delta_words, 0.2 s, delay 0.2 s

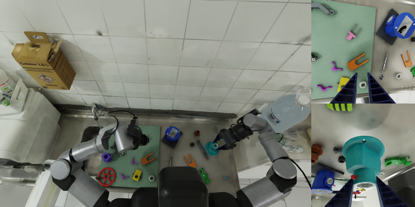R 360 1052 276, -48 86 -18, 36 1 -93, 40. L -89 940 266, 21 95 21, 98 -22 2, 20. Camera 1170, -1 88 48, 100 1 0

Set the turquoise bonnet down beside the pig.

R right 31 down 18 near 15 tipaway 1 ccw 2 close 40 L right 0 tipaway 0 close 1
